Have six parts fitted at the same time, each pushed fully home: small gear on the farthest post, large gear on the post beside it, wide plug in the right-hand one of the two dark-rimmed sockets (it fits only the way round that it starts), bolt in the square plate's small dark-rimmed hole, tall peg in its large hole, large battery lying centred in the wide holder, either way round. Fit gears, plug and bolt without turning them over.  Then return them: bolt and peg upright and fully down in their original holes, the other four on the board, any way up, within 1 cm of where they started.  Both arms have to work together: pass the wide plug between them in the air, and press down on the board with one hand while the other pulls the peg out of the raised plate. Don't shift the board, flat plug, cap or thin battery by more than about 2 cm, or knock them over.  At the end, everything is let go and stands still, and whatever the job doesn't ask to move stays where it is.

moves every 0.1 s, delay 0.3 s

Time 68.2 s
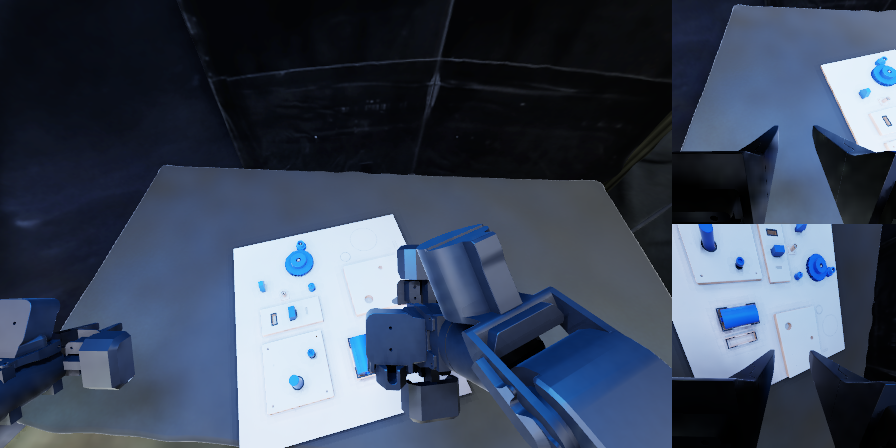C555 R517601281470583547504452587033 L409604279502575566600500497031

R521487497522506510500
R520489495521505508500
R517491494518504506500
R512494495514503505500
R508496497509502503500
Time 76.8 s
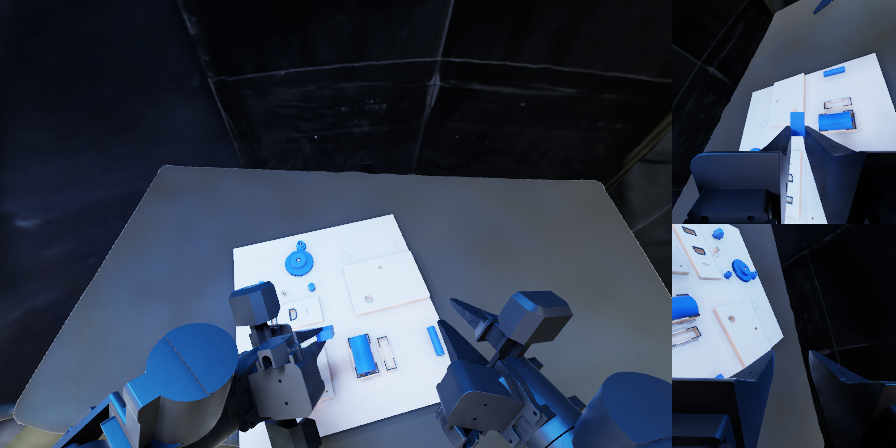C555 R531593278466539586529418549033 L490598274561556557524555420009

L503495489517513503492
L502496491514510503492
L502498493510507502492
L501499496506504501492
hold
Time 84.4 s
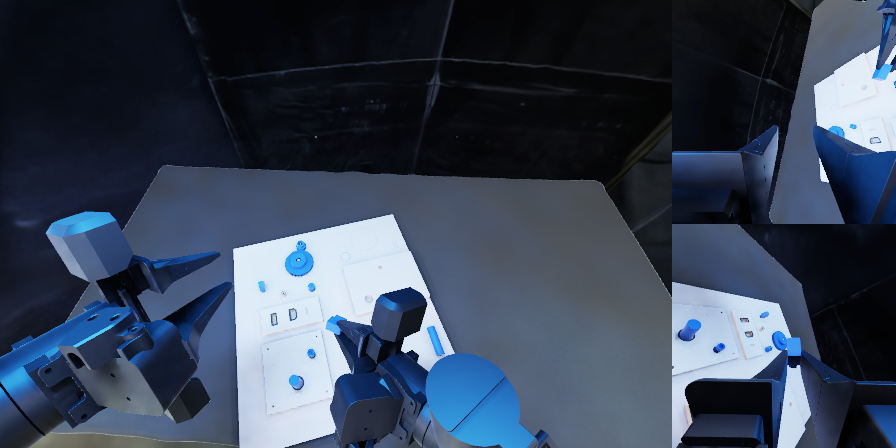C555 R496598275436539566522427564009 L467565283552539576517583446032

R525526559486525520492
R529530558488525520492
R532534553489524520492
R534535548490522519492
R534535541492520518492
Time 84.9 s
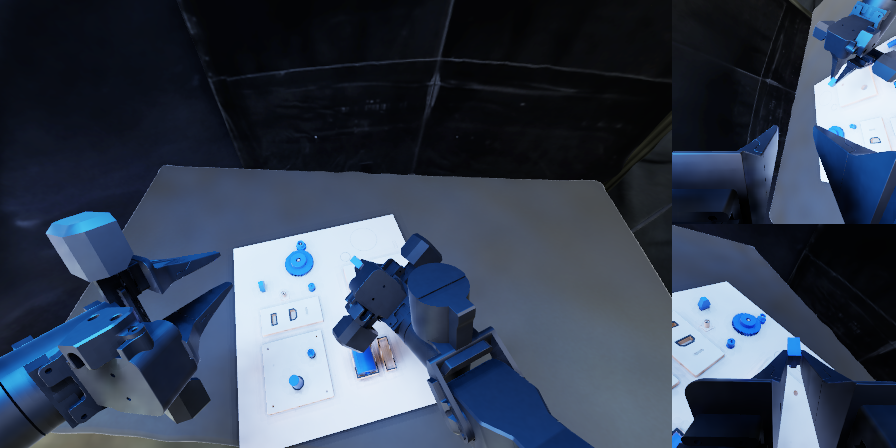C555 R506609306457541580571460559009 L467565283552539576517583446032

R532532534494518516492
R528528525495515513492
R521521517496511510492
R512512510498507505492
R505504505500503502492
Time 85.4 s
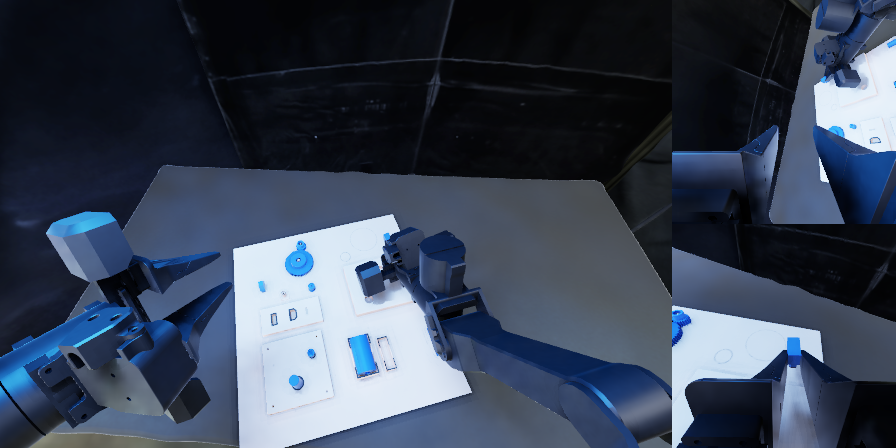C555 R523627326475543587595493531009 L467565283552539576517582446032

R501500502
hold
hold
hold
hold
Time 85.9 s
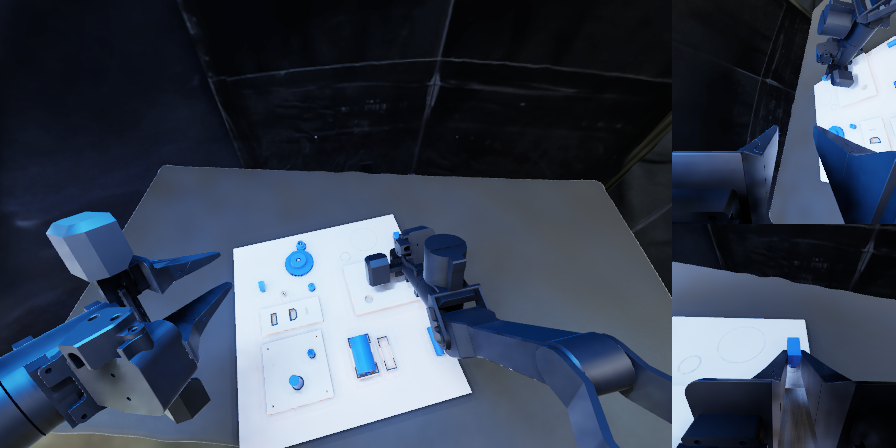C555 R528632330480543588597500523009 L467565283552539576517582446032

R501505500
R502510501
R501509500
R500505500
R501503499
R501503499
R500501500500500500518
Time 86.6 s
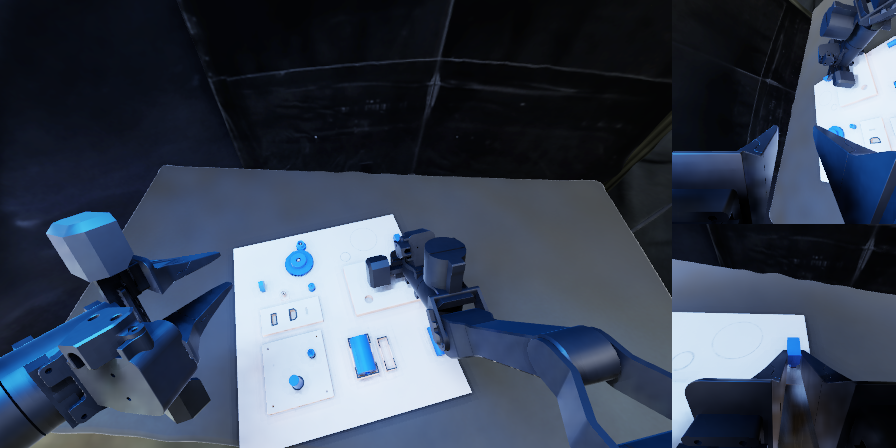C555 R529634330480543588597500523009 L467565283552539576517582446032

R500501500500500500518
R500501500500500500516
hold
hold
hold
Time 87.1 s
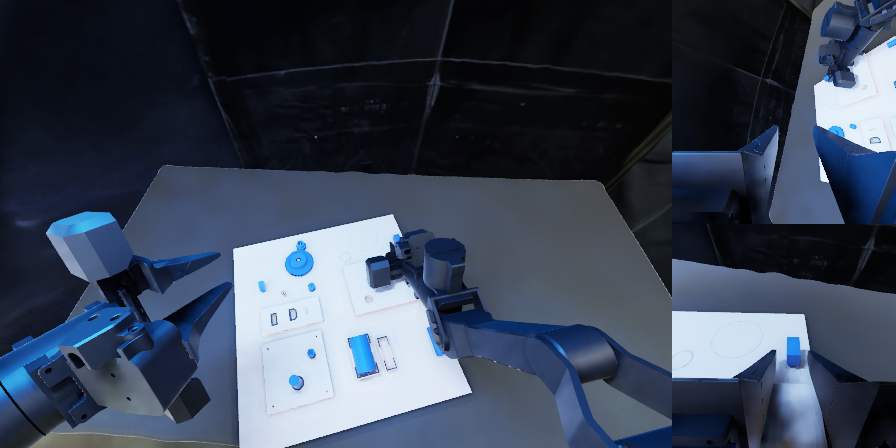C555 R529635330480543588597500523027 L467565283552539576517582446032

hold
R499489500
R498478500499499500500
R484469507495497499529
R470466512490495497529
R468469512490495497516
R475475510492496498500
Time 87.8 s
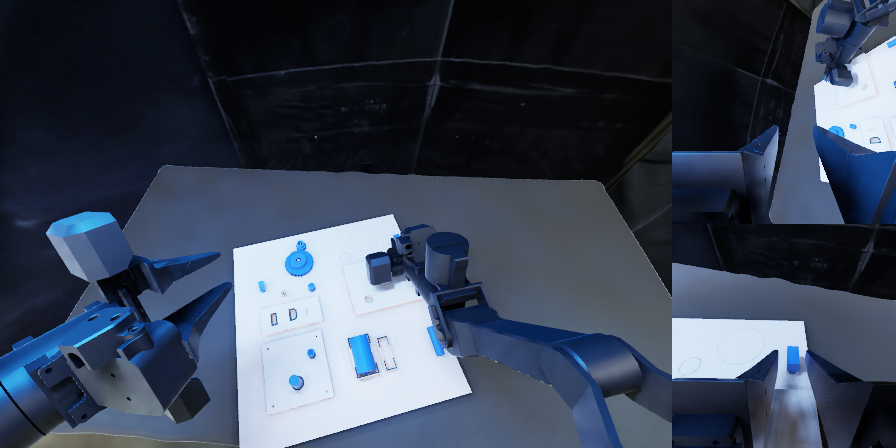C555 R527629330479545587597500523032 L467565283552539576517582446032

R487488506496498499500
R496496502
hold
hold
hold
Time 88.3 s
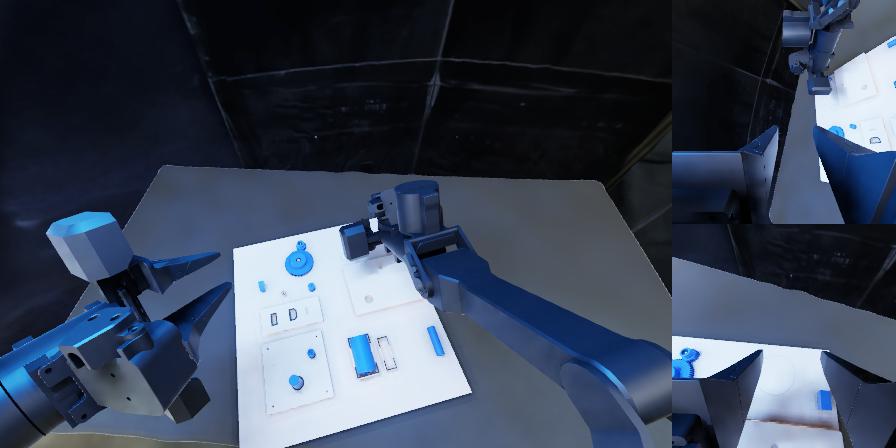C555 R516618335475556579595500530054 L467565283552539576517582446032

hold
R499500501499500500500
R493504502497499499500
R483505503495497498500
R473508502492495498500
R468510501489494497500
R463512498488494495500
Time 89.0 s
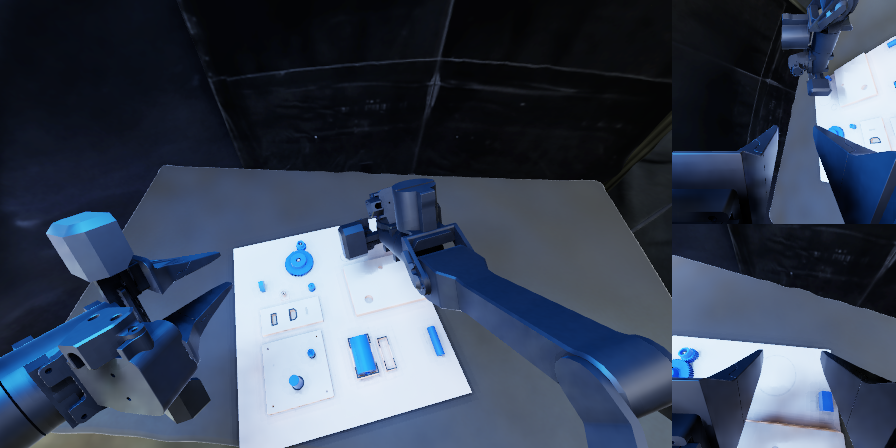C555 R514619336475558578595500531054 L467565283552539576517582446032

R460512495487493494500
R458512491486493494500
R459513486486493494500
R461511482487493493500
R464511480487492493500
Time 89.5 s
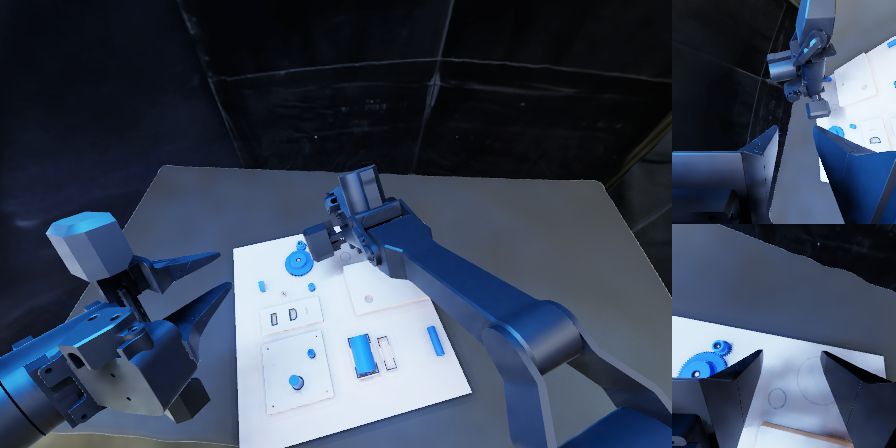C555 R499624335472572564592500540054 L467565283552539576517582446032

R468509478488493493500
R474507479490494493500
R480505481492495494500
R486503485494496496500
R492502491496498498500
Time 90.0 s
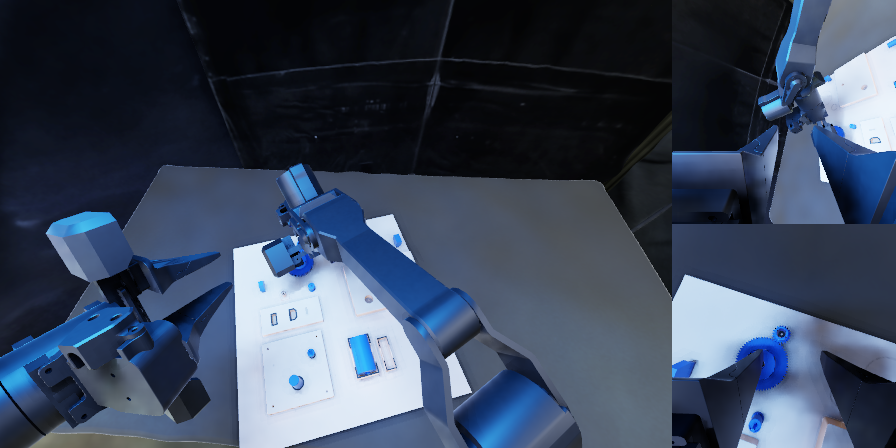C555 R480630327475587542586500551054 L467565283552539576517582446032

R496501496
hold
hold
hold
hold
